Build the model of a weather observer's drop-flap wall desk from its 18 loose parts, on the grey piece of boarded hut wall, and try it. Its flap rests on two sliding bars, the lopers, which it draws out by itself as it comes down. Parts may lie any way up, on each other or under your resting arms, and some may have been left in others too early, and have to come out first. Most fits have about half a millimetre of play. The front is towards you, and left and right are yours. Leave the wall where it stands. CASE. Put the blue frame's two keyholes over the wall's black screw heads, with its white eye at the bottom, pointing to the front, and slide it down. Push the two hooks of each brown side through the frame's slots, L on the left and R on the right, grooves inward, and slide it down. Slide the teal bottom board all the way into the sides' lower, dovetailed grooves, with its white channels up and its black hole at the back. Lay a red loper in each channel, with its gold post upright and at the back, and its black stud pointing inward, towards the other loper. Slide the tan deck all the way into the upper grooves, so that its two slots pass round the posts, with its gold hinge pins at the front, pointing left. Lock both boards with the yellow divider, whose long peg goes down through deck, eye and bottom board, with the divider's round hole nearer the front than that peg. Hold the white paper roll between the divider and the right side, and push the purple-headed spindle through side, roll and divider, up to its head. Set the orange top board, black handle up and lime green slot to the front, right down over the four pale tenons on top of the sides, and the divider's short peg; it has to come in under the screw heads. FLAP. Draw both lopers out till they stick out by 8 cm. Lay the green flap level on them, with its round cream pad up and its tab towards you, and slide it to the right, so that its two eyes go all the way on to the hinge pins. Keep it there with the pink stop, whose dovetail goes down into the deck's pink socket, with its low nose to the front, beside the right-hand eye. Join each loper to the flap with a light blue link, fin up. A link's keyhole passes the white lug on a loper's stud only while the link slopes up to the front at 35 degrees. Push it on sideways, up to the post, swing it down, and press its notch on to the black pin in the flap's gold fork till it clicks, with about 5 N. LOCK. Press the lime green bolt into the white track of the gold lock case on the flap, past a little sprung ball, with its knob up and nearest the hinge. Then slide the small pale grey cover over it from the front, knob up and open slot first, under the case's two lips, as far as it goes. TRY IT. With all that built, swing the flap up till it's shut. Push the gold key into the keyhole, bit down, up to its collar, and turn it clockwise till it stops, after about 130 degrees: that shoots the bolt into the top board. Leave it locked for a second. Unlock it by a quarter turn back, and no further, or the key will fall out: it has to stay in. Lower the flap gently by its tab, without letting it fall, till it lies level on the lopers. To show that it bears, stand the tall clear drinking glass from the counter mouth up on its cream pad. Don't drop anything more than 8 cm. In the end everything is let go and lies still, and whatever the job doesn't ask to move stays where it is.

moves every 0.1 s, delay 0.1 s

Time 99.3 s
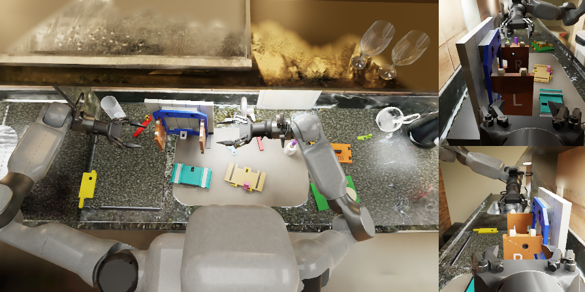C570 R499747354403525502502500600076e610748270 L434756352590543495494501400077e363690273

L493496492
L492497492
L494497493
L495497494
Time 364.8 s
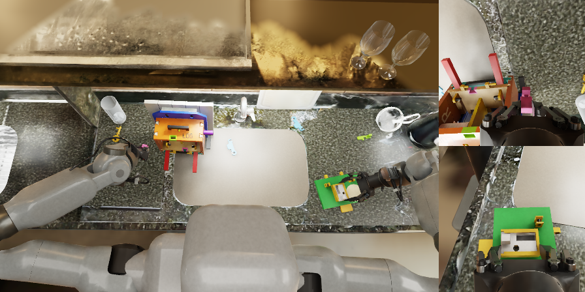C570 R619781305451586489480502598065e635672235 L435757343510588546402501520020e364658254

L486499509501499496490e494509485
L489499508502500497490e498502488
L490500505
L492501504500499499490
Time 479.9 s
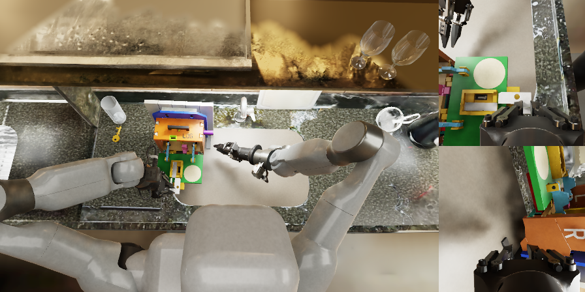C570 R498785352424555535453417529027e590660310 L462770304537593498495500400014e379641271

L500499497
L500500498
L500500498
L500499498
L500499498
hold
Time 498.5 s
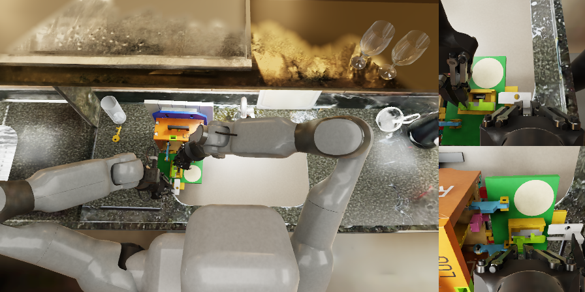C570 R460766330450587503495500400012e573649312 L461770304537593498495500400014e380640271

R501504501
R501502500e505507502
R500502500e505507502
R499501500
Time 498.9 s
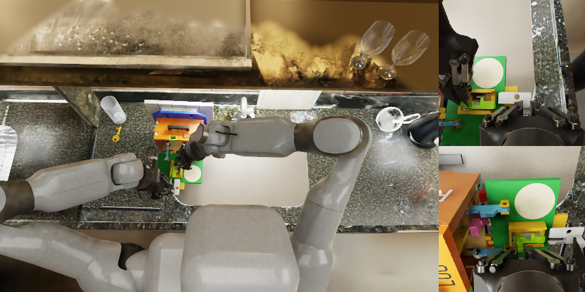C570 R461768330450587502495499400012e573651312 L461770304537593498495500400014e380640271

R500501501
R500501501
R500501501
R501501501
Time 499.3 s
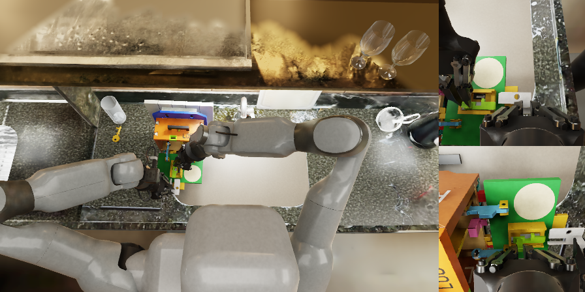C570 R460769330450587502495499400012e574652313 L461770304537593498495500400014e380640271

R501502501
R501502501
hold
R501502501
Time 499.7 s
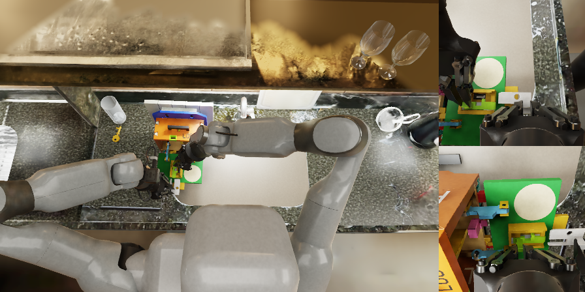C570 R460769330450587502495499400012e574652313 L461770304537593498495500400014e380640271

R502503501
R502503500
R503504500
R503505500
R504505500
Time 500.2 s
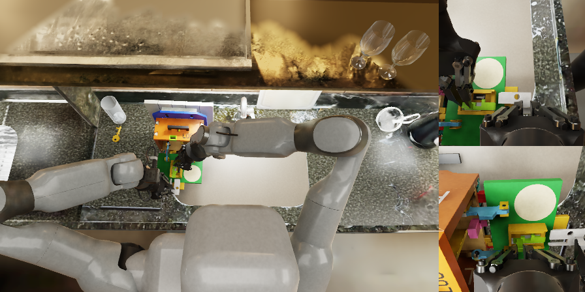C570 R460770330449586502495499400012e574653313 L461770304537593498495500400014e380640271

R502503501
R500501502
R500502503
R501502504e502505502
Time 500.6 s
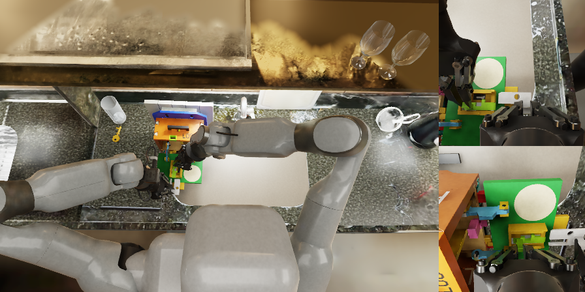C570 R460770330449586502495499400012e574653313 L461770304537593498495500400014e380640271

R501502503e503505502
R501502503
R501502503
R501502503
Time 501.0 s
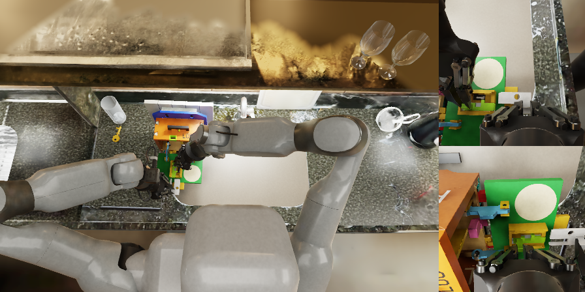C570 R460770330450586501495499400012e574654314 L461770304537593498495500400014e380640271

R501502503
R501502503
R502502503
R502502503
R501501504
R501501505
R501501505
R501501506
R501501506
R501501504
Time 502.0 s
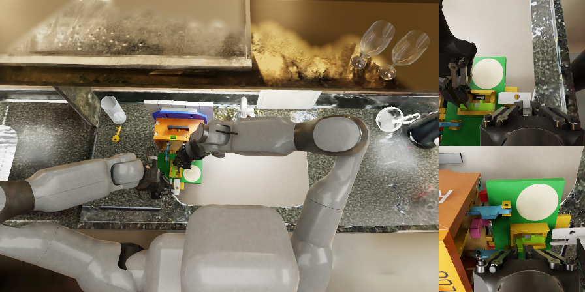C570 R460769331450586501495498400012e574654314 L461770304537593498495500400014e380640271

R501501503
R501501503
R501501503
R501501503
R501501503
R501501503
R501501502
R500501500500500500490
R500501500500500500514
R500501500500500500509
R500501500500500500507
hold
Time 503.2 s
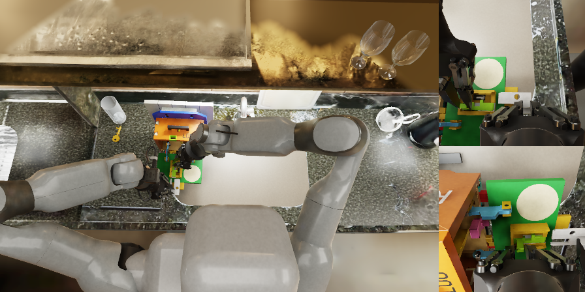C570 R460770331450586501495498400020e574654314 L461770304537593498495500400014e380640271

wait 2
R503493500
R505485500
R510470500
R513458500
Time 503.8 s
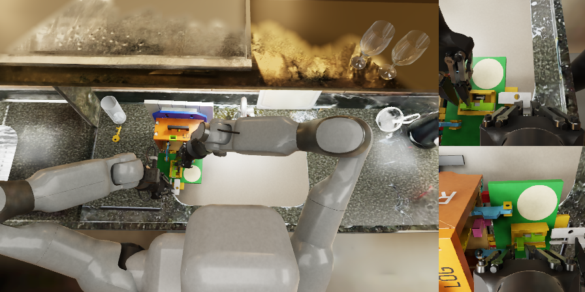C570 R462766331450587501495498400020e576652312 L461770304537593498495500400014e380640271

R508462496
R501471491e502474481
R499486490e496481488
R501495497
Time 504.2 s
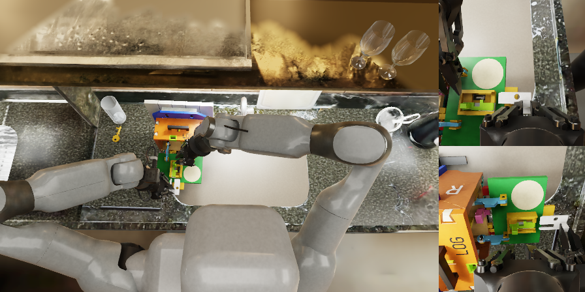C570 R464754329449586501494498400020e580644306 L461770304537593498495500400014e380640271

R501500498
R500500498
R500500497
R500500498
hold
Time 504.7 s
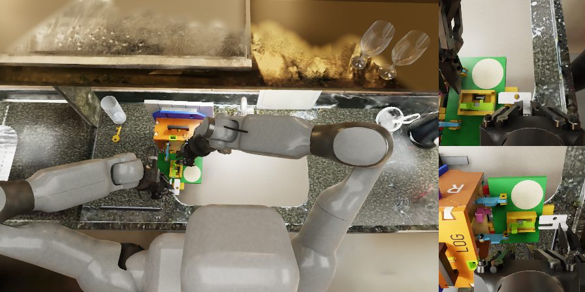C570 R464753328450586502495499400020e579642305 L461770304537593498495500400014e380640271

hold
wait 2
R501501497495505504500
R501502495489510508500
R504503495487513509500
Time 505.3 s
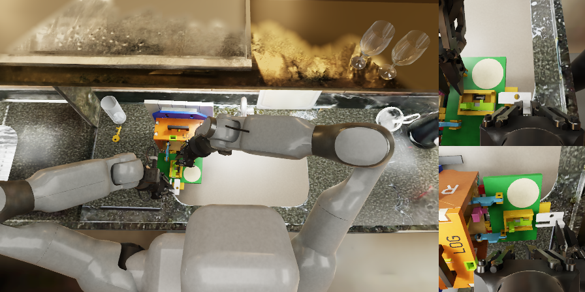C570 R464753327446584499491493401020e581644305 L461770304537593498495500400014e380640271

R504503496488513509500e521514498
R504503494488512510500e522515497
R506504494488512510500
R506504493487512510500
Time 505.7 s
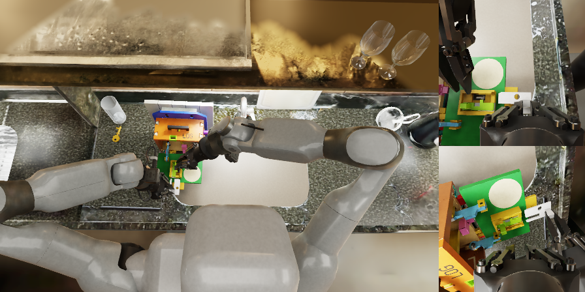C570 R464753325435576495476473407020e590650304 L461770304537593498495500400014e380640271

R506504492487511511500
R507505492487511511500
R508505491486511511500
R508505490486510512500
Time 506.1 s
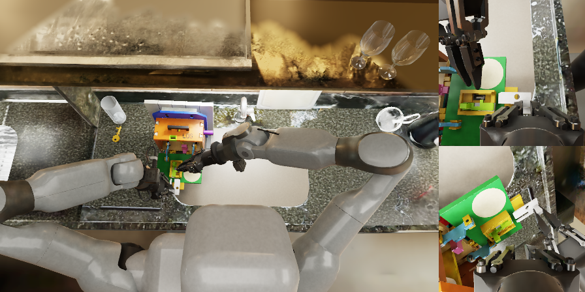C570 R466754321423564493468453418020e600660303 L461770304537593498495500400014e380640271

R508506490487510512500
R510507490486509511500
R510507489486508512500
R507506495492506507500
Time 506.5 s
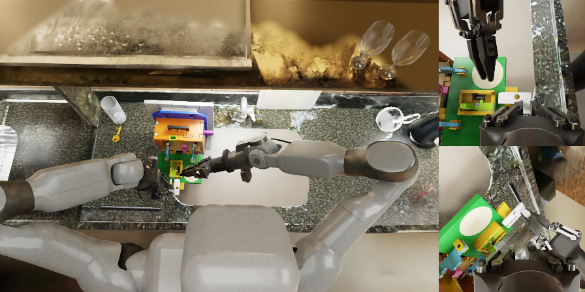C570 R468756317413548493469433433020e609670300 L461770304537593498495500400014e380640271

R508507493491505506500
R507504492490506509500
R508508494491506507500
R508508493491505507500
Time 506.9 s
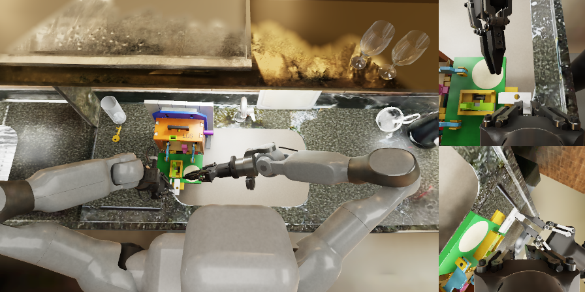C570 R471758314407537494472422444020e614678297 L461770304537593498495500400014e380640271

R509507492490505508500
R510511493490505507500
R509511496490506507500
R510512495490506507500
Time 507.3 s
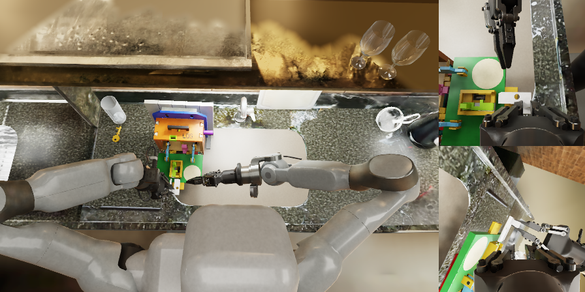C570 R474759311404526496478413457020e618685294 L461770304537593498495500400014e380640271

R511513494490505507500
R507510497494504503500
R507510498494504503500
R508509497492505505500
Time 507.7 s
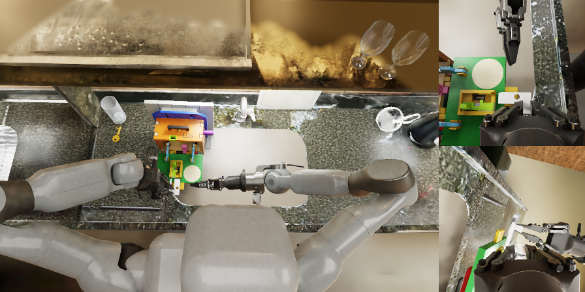C570 R476763309402518499483407468020e619691293 L461770304537593498495500400014e380640271

R510514496491505505500
R508512497493504504500
R507511499494504503500
R506510499494504503500
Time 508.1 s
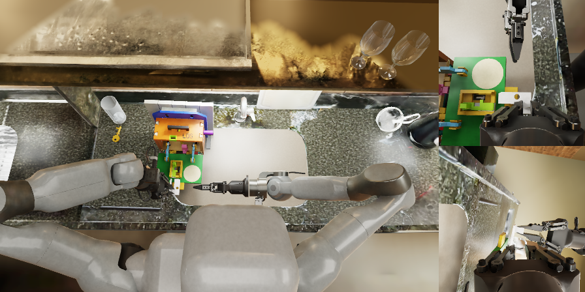C570 R479766307401511503489403479020e620696291 L461770304537593498495500400014e380640271

R506511498495504503500
R506510498495504503500
R506510499495503502500
R506509499496503502500
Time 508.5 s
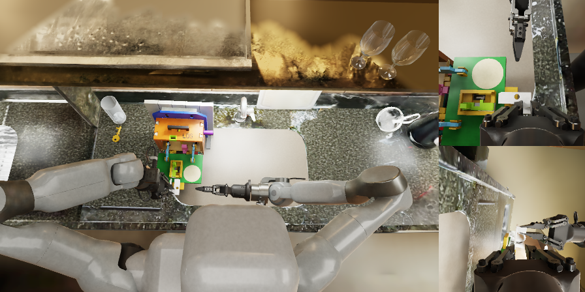C570 R481769306400507507492401486020e620700291 L461770304537593498495500400014e380640271

R504506500497502501500
R503507500497502501500
R504506500498503501500
R503507500498503501500
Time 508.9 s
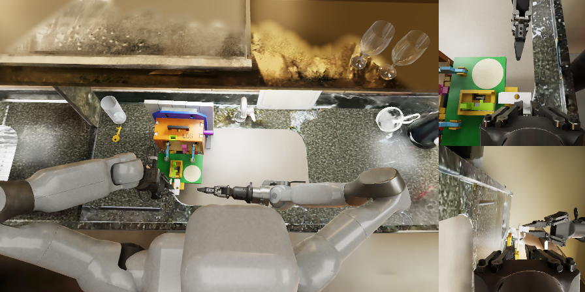C570 R482771306401505510494401491020e620703290 L461770304537593498495500400014e380640271

R503505500497502501500
R503506500497502501500
R503505500498502501500
R503506500498502501500
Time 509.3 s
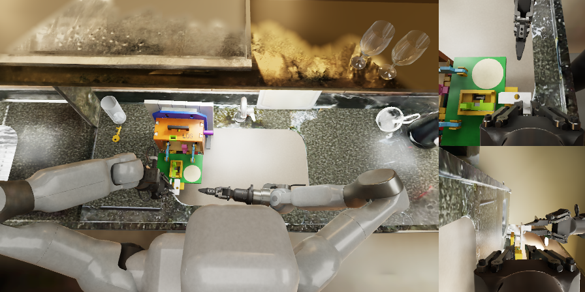C570 R483772306401503512496400494020e620705290 L461770304537593498495500400014e380640271

R503506500497502502500
R503506500497502501500
R503506500498502501500
R503505500498502501500
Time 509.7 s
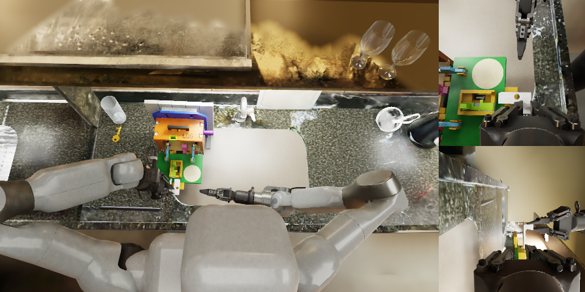C570 R484774305401502515498400498020e620707290 L461770304537593498495500400014e380640271

R503506500498502501500
R501503501
R500502501
hold
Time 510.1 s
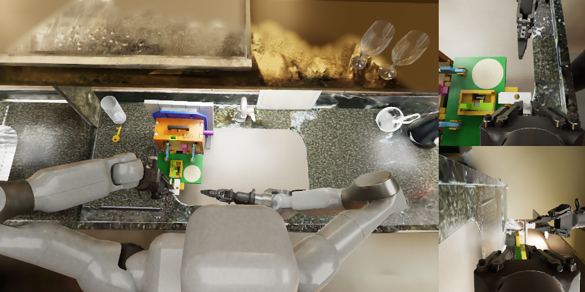C570 R485775305401501517499400500020e620708289 L461770304537593498495500400014e380640271

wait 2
L500500502
L500500504502500500490
L500500504
L500500502
L500500502
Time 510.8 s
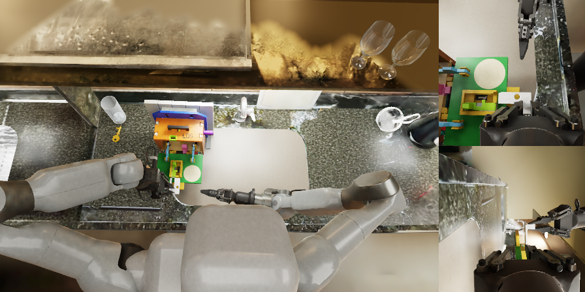C570 R485775305401501517499400500020e620708289 L461770304537593500495502400014e380640271

L500500503
L500500503
L500500503
L501500502
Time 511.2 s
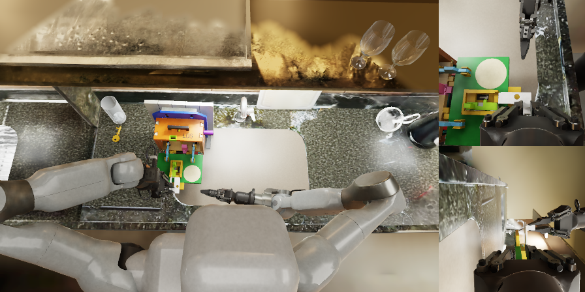C570 R485775305401501517499400500020e620708289 L461770305537593500495502400014e380641271

L500500502
L500501501
L500502501
L500502501
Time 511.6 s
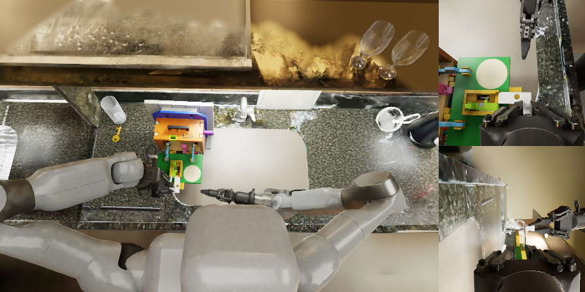C570 R485775306401501517499400500020e620708289 L462770305537593500495502400014e380641271

L500501503
L500500504
L500500505
L500500506
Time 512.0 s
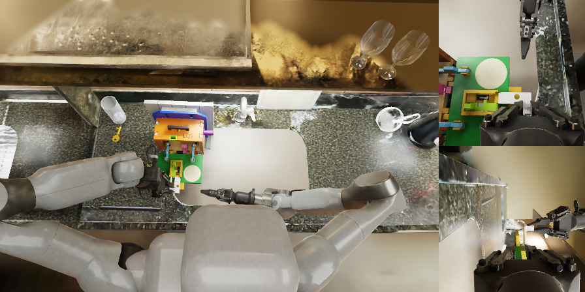C570 R485775306401501517499400500020e620708289 L462771305537593499495501400014e380641272

L500499507
L500499508
L500499510
L500499512
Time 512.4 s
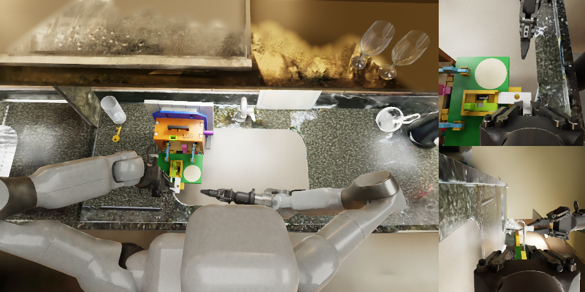C570 R485775306401501517499400500020e620708289 L462771305537593498495500400014e380641273

L499498511
L500500500500500500490
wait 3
L499499501
L499498501502499500490
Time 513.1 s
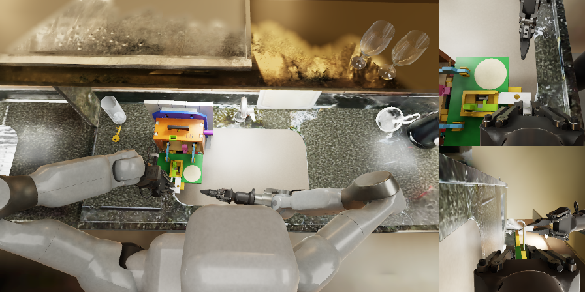C570 R485775306401501517499400500020e620708289 L462771305537593497494499400014e381641273

L499497500
L499497499502500500490
L499498500
L499500500
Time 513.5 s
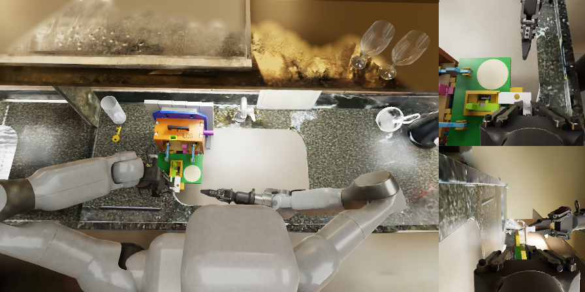C570 R485775306401501517499400500020e620708289 L462770306538593500495502400014e380640271

L499501501
L499501501
L500501501
L500500501
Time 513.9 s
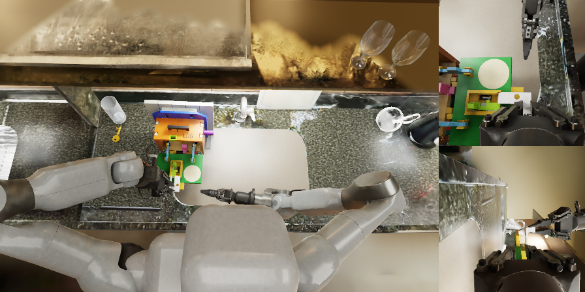C570 R485775306401501517499400500020e620708289 L462770306537593501495503400014e380640271

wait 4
L500501499
hold
L500501499
L500502499
L500502499
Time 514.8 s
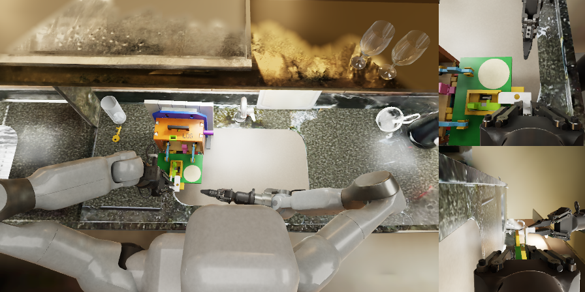C570 R485775306401501517499400500020e620708289 L462770307537593500495502400014e380641271

hold
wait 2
L500501501
hold
L500500503
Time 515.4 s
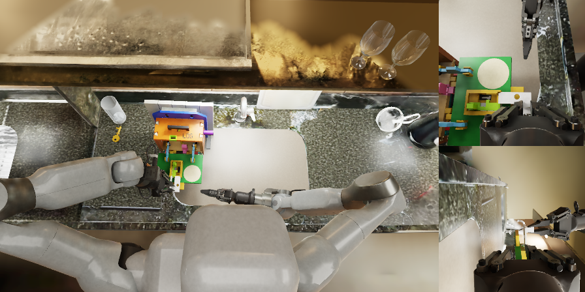C570 R485775306401501517499400500020e620708289 L462770306537593500495502400014e380641272

L500500504
L500500505
L500500500
hold
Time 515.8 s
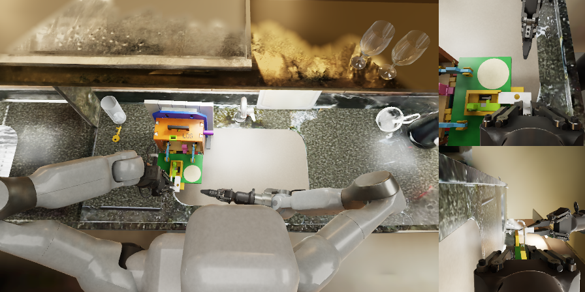C570 R485775306401501517499400500020e620708289 L462771306537593499494502400014e380641272

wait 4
L500499501
L499499501
L499499502
L499499503
L500499503
L500499503
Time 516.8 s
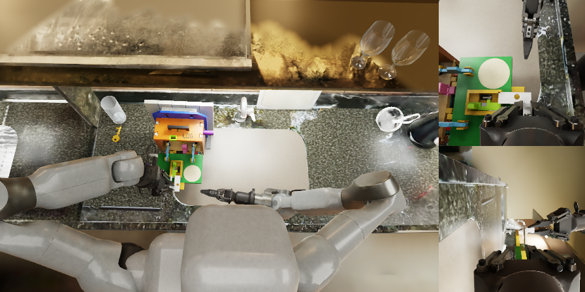C570 R485775306401501517499400500020e620708289 L462770307537593500495502400014e380641272

L500499503
L500500504
L500500504
L500500504
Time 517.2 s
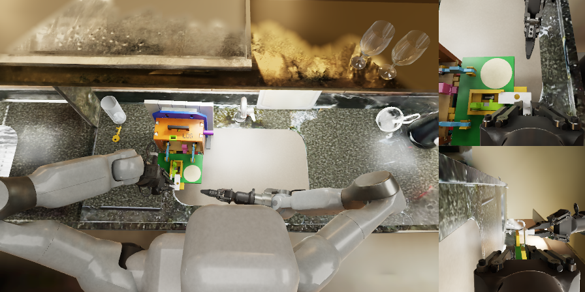C570 R485775306401501517499400500020e620708289 L462770308537593500495503400014e380641273

L500500505
L501500505
L501499504
L500499504
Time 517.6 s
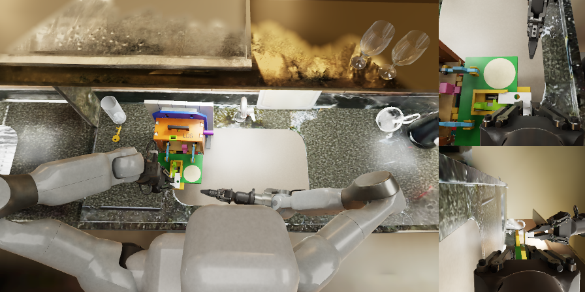C570 R485775306401501517499400500020e620708289 L462770310537593500495503400014e381641274

L500500505
L500500506
L501499504
L501499504
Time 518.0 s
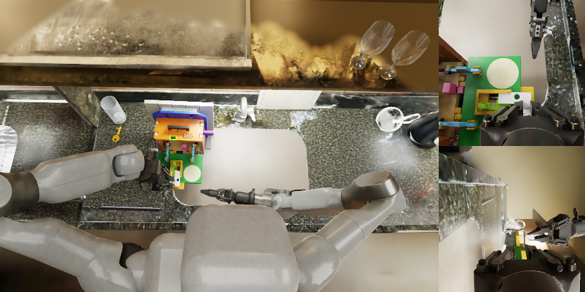C570 R485775306401501517499400500020e620708289 L462770311537593500495503400014e381641275

L500500504
L500500506
L500500504
L500499504
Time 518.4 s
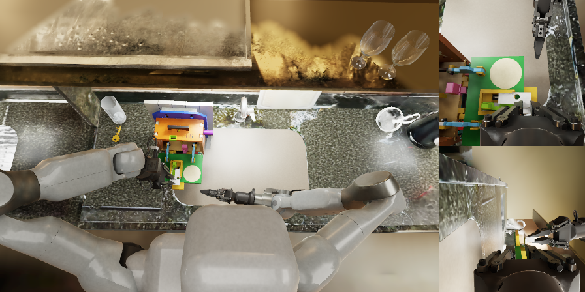C570 R485775306401501517499400500020e620708289 L462770313537593500495503400014e382641276

L501499505
L501500506
L500500505
L500499504
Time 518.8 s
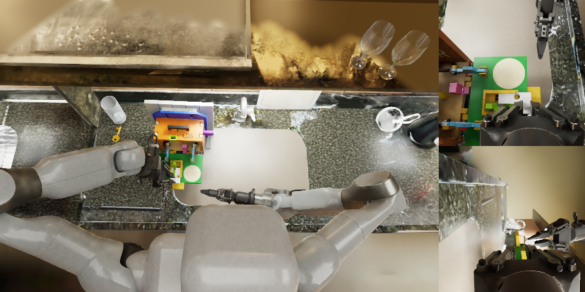C570 R485775306401501517499400500020e620708289 L462770315537593500495502400014e382641277

L500499505
L501500506
L501500505
L500499505
